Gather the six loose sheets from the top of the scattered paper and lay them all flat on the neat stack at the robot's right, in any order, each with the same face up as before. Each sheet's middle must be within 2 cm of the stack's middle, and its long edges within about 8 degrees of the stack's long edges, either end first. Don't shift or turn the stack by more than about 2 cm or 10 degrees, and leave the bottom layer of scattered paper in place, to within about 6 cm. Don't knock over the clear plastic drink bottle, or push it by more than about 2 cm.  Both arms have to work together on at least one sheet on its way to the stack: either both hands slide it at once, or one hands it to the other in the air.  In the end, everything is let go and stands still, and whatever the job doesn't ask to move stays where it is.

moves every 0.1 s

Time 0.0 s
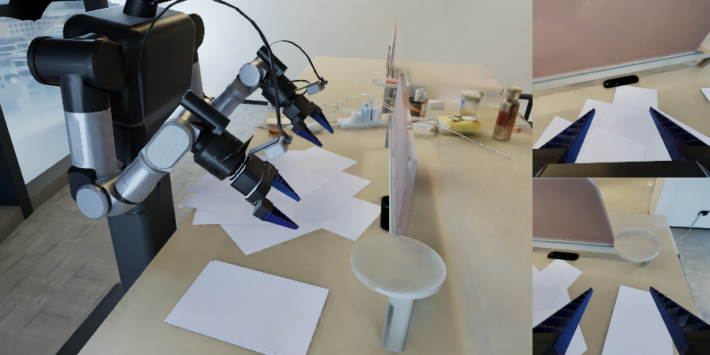C528 R519622434582557492489501401104e415619451 L548625537574558466457502410103e449619579

R495506504501502507500 L492503508502498507500
R489512509502503513500 L483506516504495513500
R486516516503503514500e514495485 L476505525505495513500e517492523
R483521519503503515500e509495482 L471508530505495514500e511491533
R479526519501502516500 L465511536506495515500
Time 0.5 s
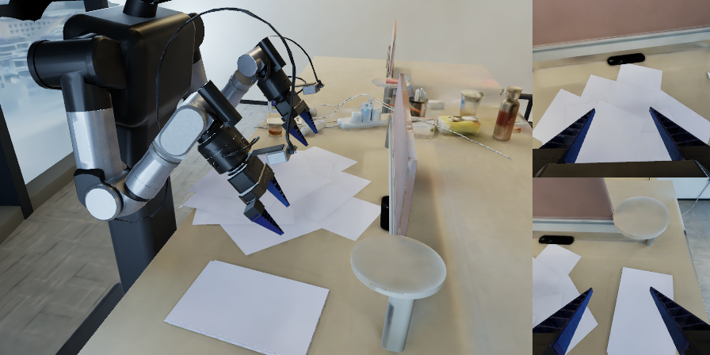C528 R511631440565575490483502401104e421616444 L535629548559577477464499407103e455615588

R478527522501503515500 L463511537505495514500
R480524521502503515500e510481449 L467510534505494514500e508466569
R483520518503502516500e520457408 L471510531506495515500e515455573
R483518505500502518500e531448418 L479508524507496515500
R487513503499503518500e536454452 L486506517506495515500
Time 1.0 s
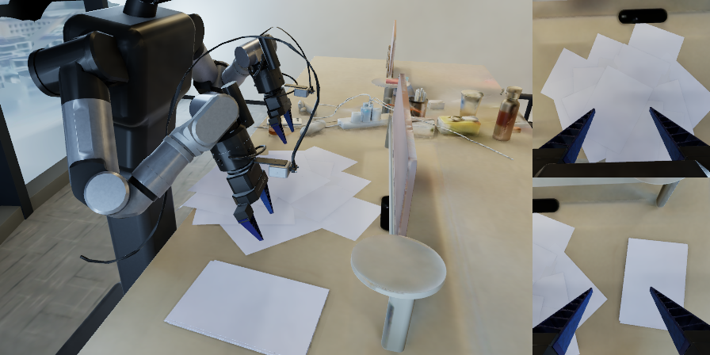C528 R502641449540591492476502403104e429604423 L520634563537592489474499403103e460601612

R496505500499502509500 L495502508504497508500e520472518
L500500503e507488508
hold
hold
hold
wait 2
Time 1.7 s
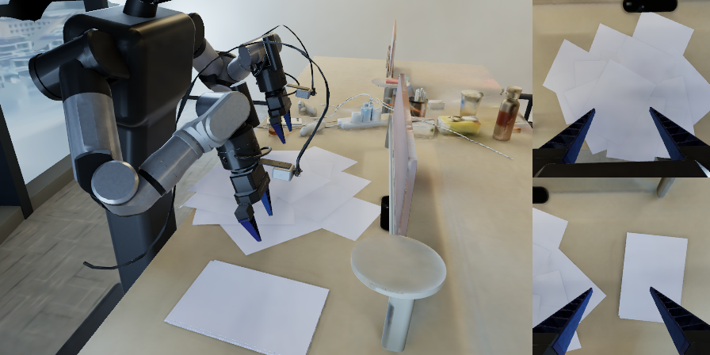C528 R502642449536593491475500403104e434599419 L520635564533594492476500403103e465595616

L499509492500507500460
L498518483500513500460
L496529475500513501460e503495502
L496536469500513501460e507497499
L495541467501514501466
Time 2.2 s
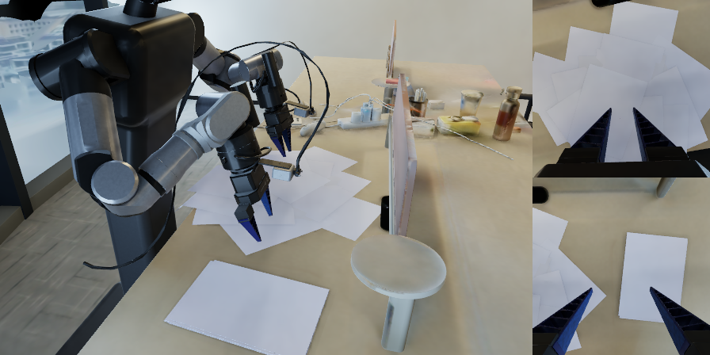C528 R502642449536593491475500403104e434599419 L519647552531594485455500411035e466595615

L495543463500515501482
L495540463500515501495
L495536466500514500500
L496525473500514500500
L497516480501514501500
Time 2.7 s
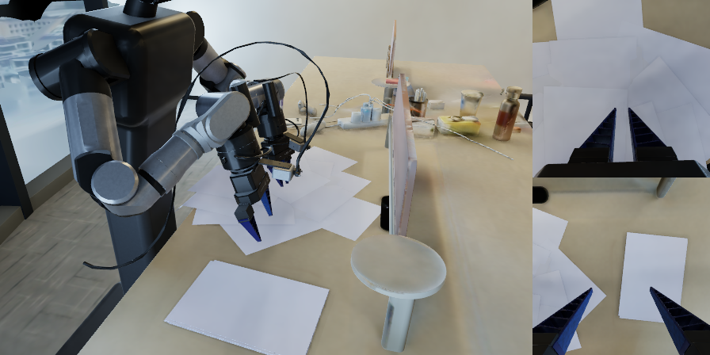C528 R502642449536593491475500403104e434599419 L516664535525594477432500426024e468601606

L500507490500507500500
L500502497
hold
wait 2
L500512501
L500524501
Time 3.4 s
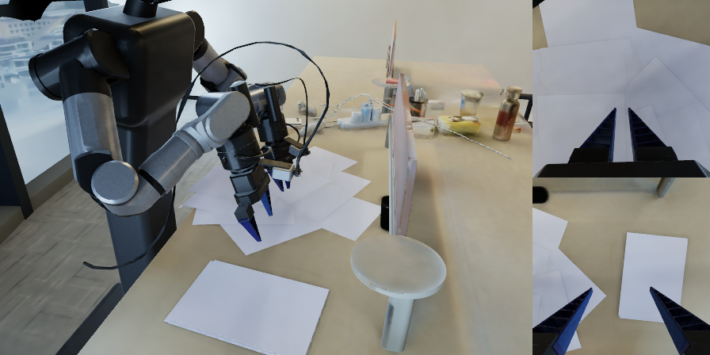C528 R502642449536593491475500403104e434599419 L517666533525594475430500429024e469602605

L498524502
L498517501
L499511500
L499509501
L500504501501500500476
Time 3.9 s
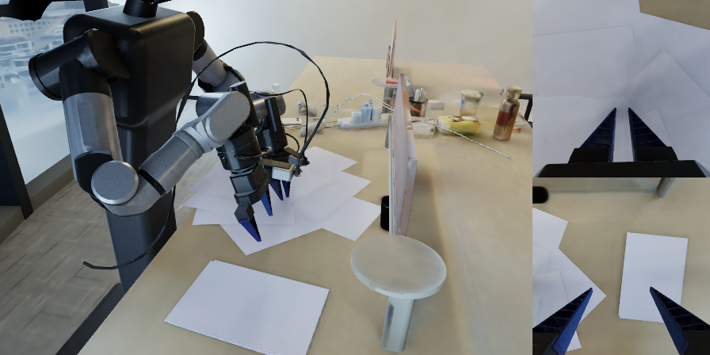C528 R502642449536593491475500403104e434599419 L517674534525594476430500429018e467604604

L499502500501500501476
L498501500500500501489
L499501500500500500492
L499501500500500500492
L499501500500500500492
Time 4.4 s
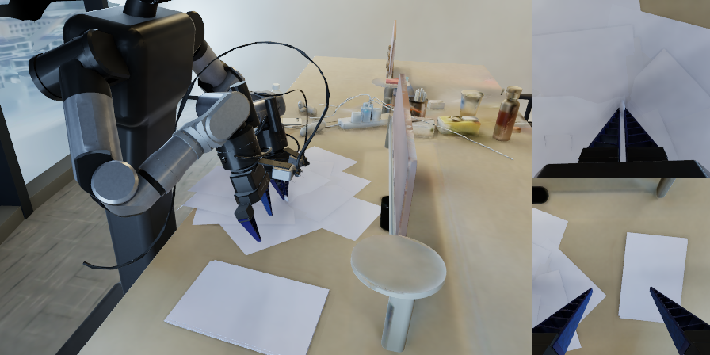C528 R502642449536593491475500403104e434599419 L517675534525594476430500429008e467604604

L499489499
L499477497
L502481497
L502493498
hold
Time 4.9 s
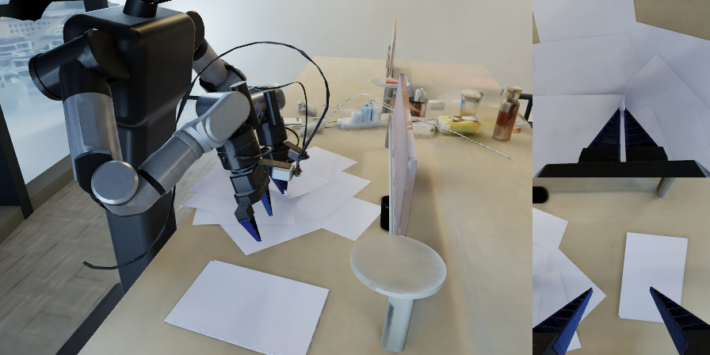C528 R502642449536593491475500403104e434599419 L516669533525594476430500429008e468603604

hold
hold
hold
L504493491500495500492
L506487483500490500492
L510485467499489500492
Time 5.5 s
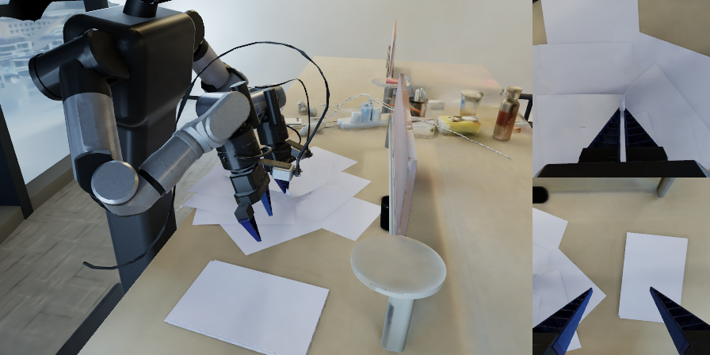C528 R502642449536593491475500403104e434599419 L518666528527594479438500422008e471605597

L512487459500489500492
L515493452500489500492
L516499448500489500492
L516506448500489500492
L516510449500489500492
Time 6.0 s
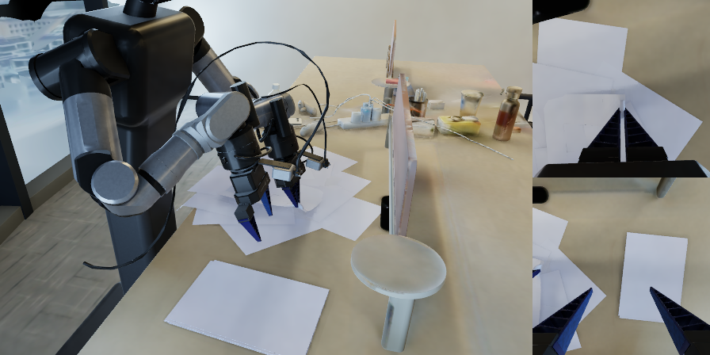C528 R502642449536593491475500403104e434599419 L525664503531594484456499410008e479607571

L515516452501489500492
L514519454501489500492e512484449
L510518468501489500492e511483462
L509514480501489500492
L505511487501494500492
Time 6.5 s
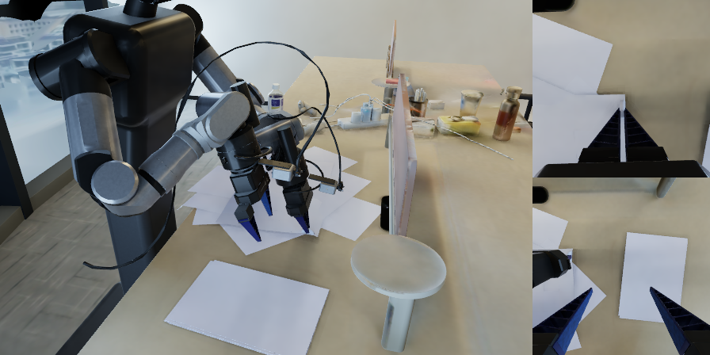C528 R502642449536593491475500403104e434599419 L531672486533594491474500403008e483602550

L503507490
L502504496500500500516e509491498
L501502498500500500516e511491503
L503501502501500499512
hold
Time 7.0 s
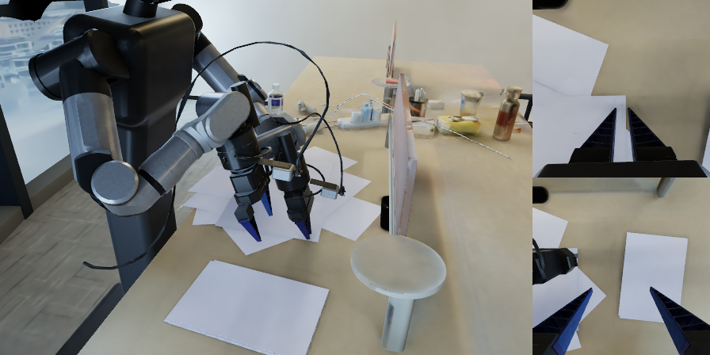C528 R502642449536593491475500403104e434599418 L531674483533594492476500403023e485599548

hold
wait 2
L494490506501501502500
L487480512502502504500
Re503487489 L476474519501503505500
Re504483485 L466474527501503506500e508501535
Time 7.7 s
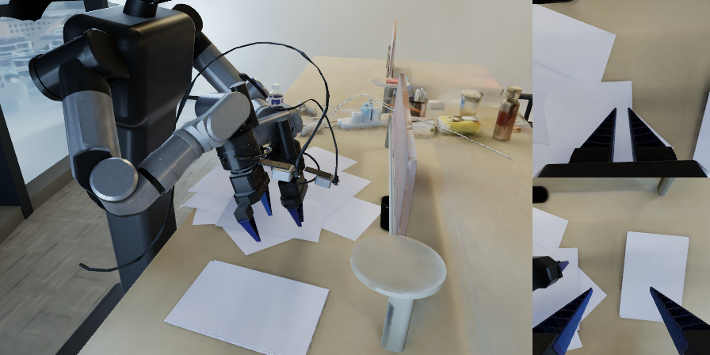C528 R501642449536593491475500403104e435597417 L524666490526596494474501403023e487600555

R501505510499499500460 L458480534501503506500e506502541
R500513524500500501460 L455484537501504504500
R499522538501500502460 L451490539501504505500
R499527545501500501460e521500515 L451493540501504506500
R499531551500499501466e523500519 L451497541501503506500e495499540
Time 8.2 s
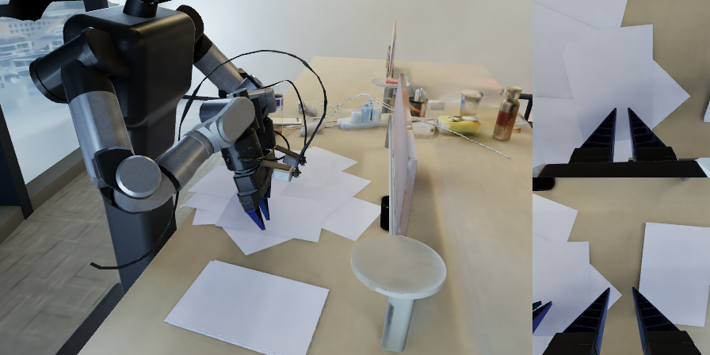C528 R502651466535593491475500403035e441600425 L500660511516599496469501405023e485603575

R499533551499499501483 L451499540501503505500e496494540
R498531551 L451502541502504505500
R498529545500500502500 L450504541502504506500
R499522532e516498519 L454507538502503506500
R499516521500500502500e515493509 L458509535502503506500e493488533
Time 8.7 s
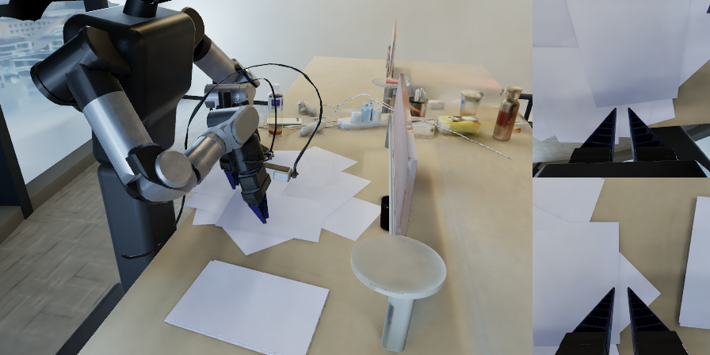C528 R502664489533594492476500403024e448604440 L476663532506600499465501406023e479601594

R500509507 L468509525501503506500e502484524
R499504501 L479507518502503505500
R499502497 L490503508501502503500
R499502497e505493492 L496500502e503496502
R499502497e505493492
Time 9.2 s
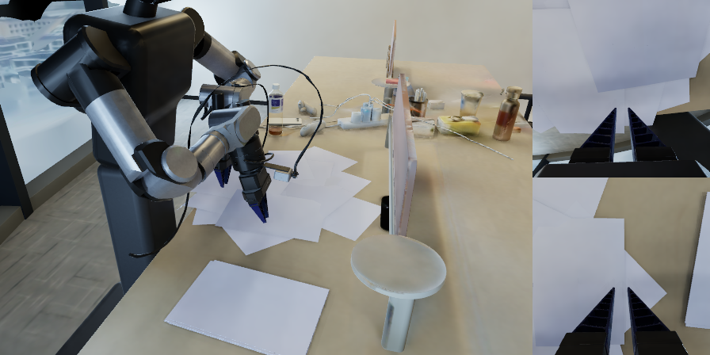C528 R502665491533594492476500403024e451602441 L469665539500600500462500408023e480597601

R500502495
R499502498
hold
hold
hold
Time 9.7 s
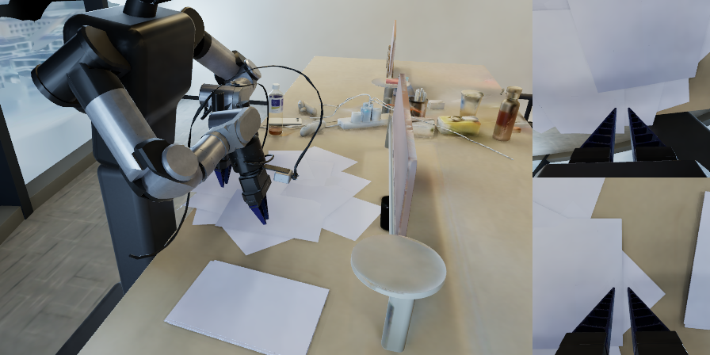C528 R502665490533594491476499403024e451601440 L469665539500600500461500408023e480597601

hold
hold
R500512501 L499512500
R500523502 L499524500
R498523500 L498523503
R498517501 L498516503e504497500
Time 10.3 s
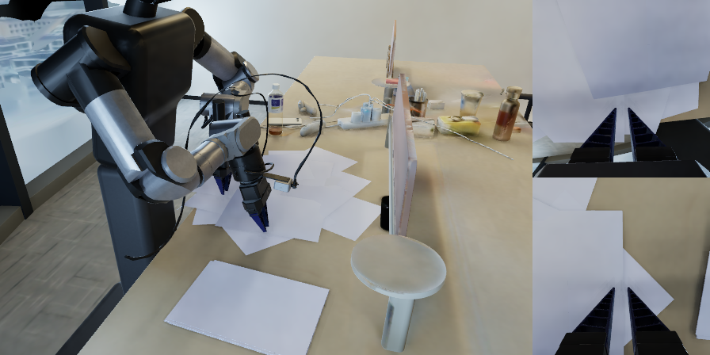C528 R502672490533594492476500403024e450603441 L469671538500600500461500408023e478598601

R499511501 L499511501e507495499
R499508501e503497499 L501508502
R500504500500501500475e504496498 L501504501500500500477
R499502499500501500476 L500502501500500500477
R498503497499500500489 L500501502501500500489
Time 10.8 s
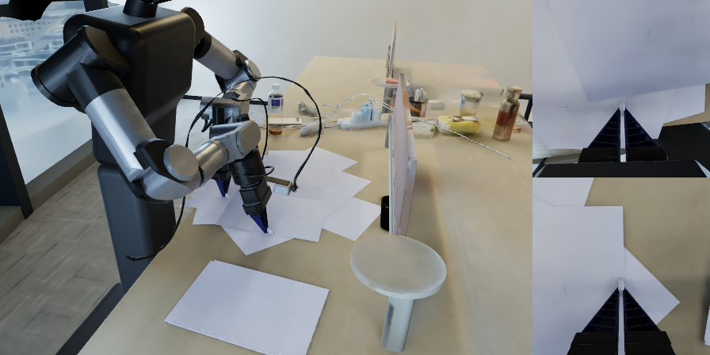C528 R502675491533594492475500403008e451602441 L469674538500600500461500408008e480597601

R498502498499500500492 L500501501501500500492
R498502498500500501492 L500501501500500500492
R498502498500500501492 L500501501500500500492
R498490497 L500488500
R498478496 L499476498
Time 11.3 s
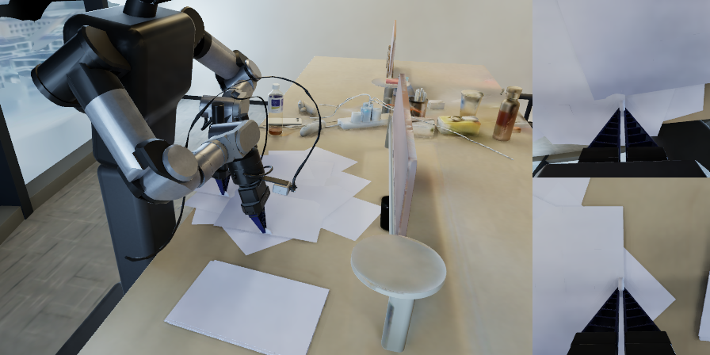C528 R501673490532594491475499403008e451602440 L468672539499600501461500408008e480596601

R502481499 L501482495
R503492502 L501495497e507495498
R502498501 Le505496499
R502498501
R502498501
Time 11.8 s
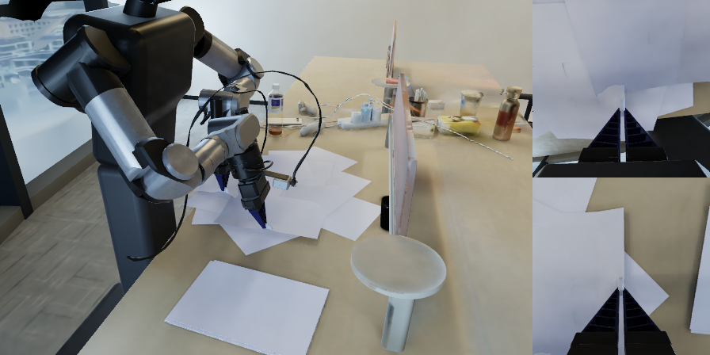C528 R501670489532594491475500403008e451601439 L468669538500600500461500408008e483595600

R502498501
R502498501
hold
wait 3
R499483494500501500492
R497467488500502500492
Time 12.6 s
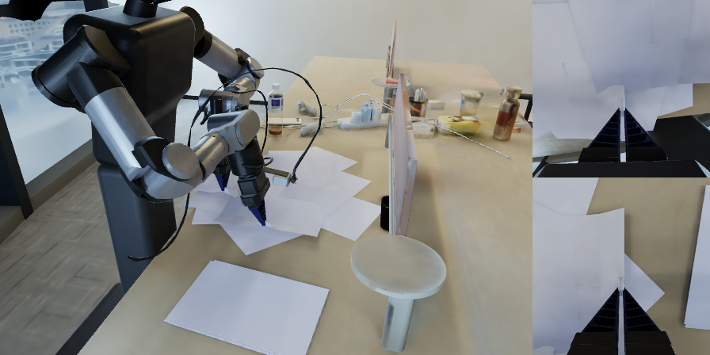C528 R501665488532594491474500403008e451599436 L468669538500600500461500408008e483595599

R497454473500503499492
R494449462500503499492 Le509492498
R493454450500504499492e495468453 L509493493500499500492e516489491
R491463444500503499492e487463447 L518486486500498500492
R491475436499503498492 L531484475500496499492
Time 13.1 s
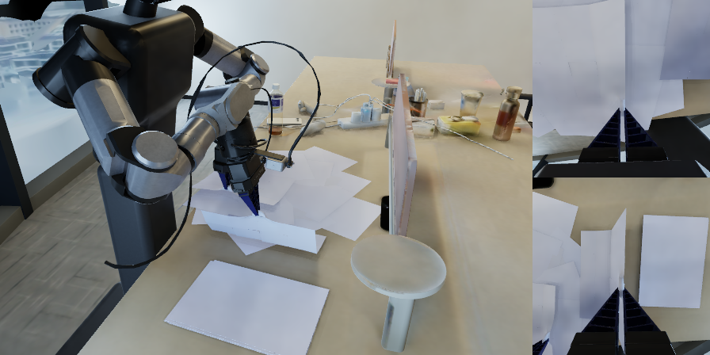C528 R496644464532594489469499405008e447586417 L473665534499600500463500407008e488592595

R489486436500503499492 L538486468500496499492
R487498433500503500492 L546490462500496499492e525486465
R487505432500504500492e447466461 L550495460500496499492e524484462
R485515433500504500492e448468470 L553500458500496498492
R487521433500504500492 L551504458500496499492
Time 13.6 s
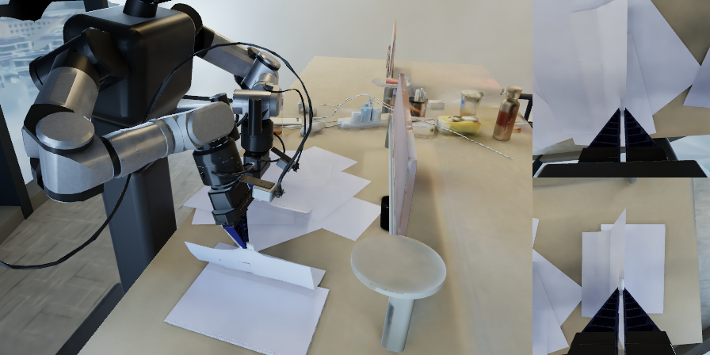C528 R490645430532594488465500406008e423572397 L495662514500600500467500406008e497587576

R486530437500503501492 L550509459500495500492
R487536439 L551512460501495500492
R487543446 L548516462501495499492
R488546452 L546519464500494499492
R490540468e490518505 L536517475500495499492
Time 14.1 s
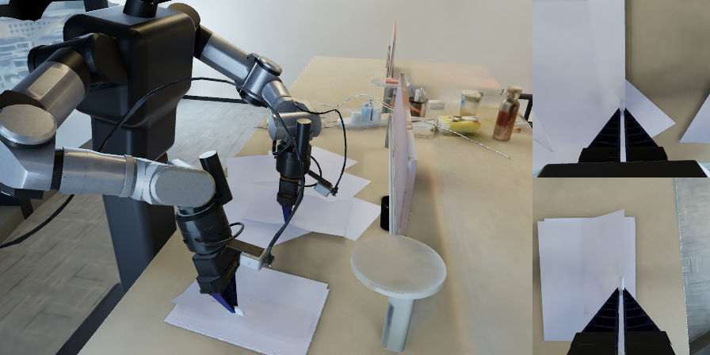C528 R485664404532594488464500407008e410569395 L518670493499600499472499404008e497585552

R493531480e494519506 L527513484501495499492
R497521490 L518509489501497499492
R498515491 L513506492
R498509496500501500516 L508503497500498499516
R498504498500501500516 L505500499500499500516
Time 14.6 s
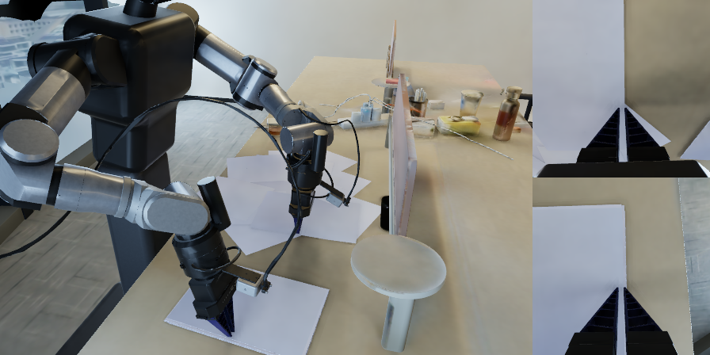C528 R484672399532594488463500407011e408574397 L524674489500600500475500403011e494583540

R499502500500500500512 L504499499500499500512
L503498498
L503498498
L503498498
L502499500
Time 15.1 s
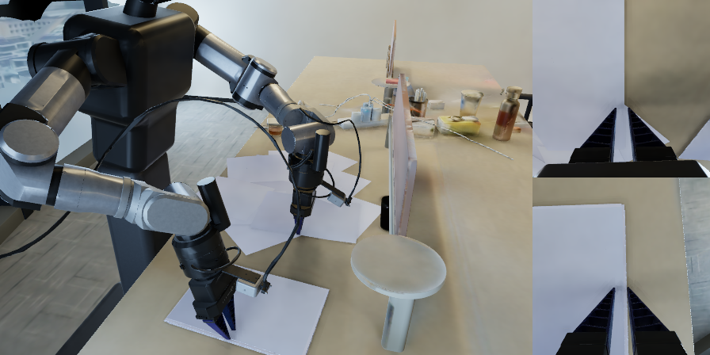C528 R484673400532594488463500407023e408574397 L525674489499600500476500403023e494583539

hold
hold
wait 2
R504490508 L494489503499502498500
R508481517500498500500 L487479506499504496500
R518475531500497500500 L471475511498506496500
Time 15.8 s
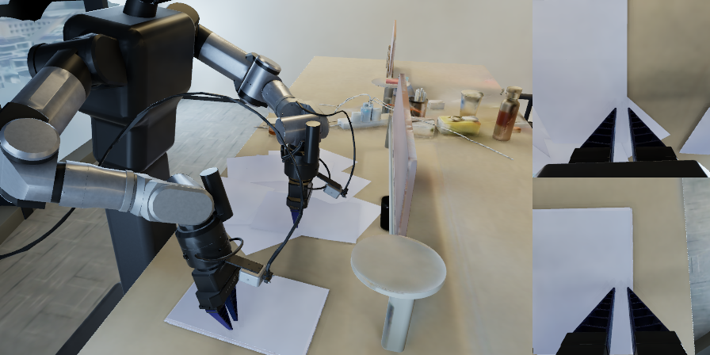C528 R486668404531594488464500407023e411574397 L521668491503600499474500403023e497584548

R522475541500498500500 L458475514498506497500
R528480554500497499500 L449481521499507497500
R529485557500497499500 L444487522498506496500
R530489561501497499500 L441495525498506497500
R529491559500497499500e540530529 L440499525499507497500
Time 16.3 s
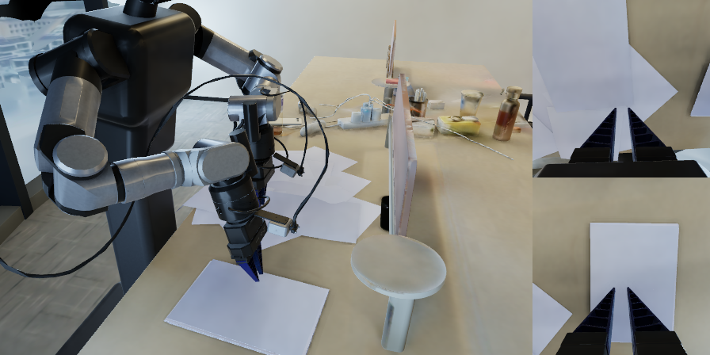C528 R500661432532594489468500405023e427584404 L495661503510599496467500406023e498588567

R529495559e541529535 L446504524499506497500
R529498558500498500500 L450508521498506497500
R529500556 L463509517499505497500
R529502556500498500500 L473509512499505497500e499501502
R528504556500498500500 L488505505499503498500e505493498
